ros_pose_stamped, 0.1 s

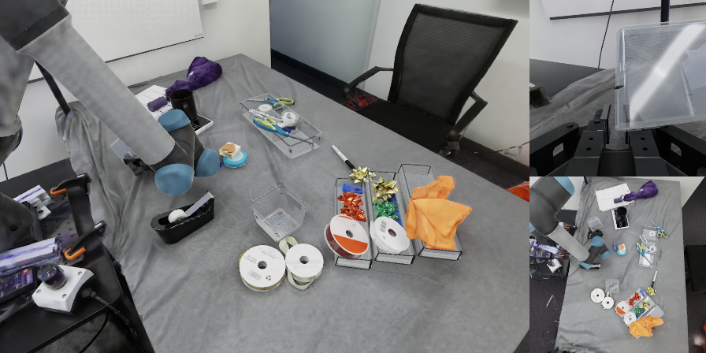R 338 113 35, -55 81 -20, 84 54 -8, 13. Camera 286 -715 599, 40 62 -68, 82 -57 -4
pose: {position: {x: 0.3385, y: 0.1128, z: 0.0349}, orientation: {x: -0.393, y: -0.668, z: -0.274, w: 0.569}}
gripper: {position: 0.0130}

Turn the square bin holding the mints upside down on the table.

pose: {position: {x: 0.3487, y: 0.0991, z: 0.0307}, orientation: {x: -0.385, y: -0.693, z: -0.267, w: 0.548}}
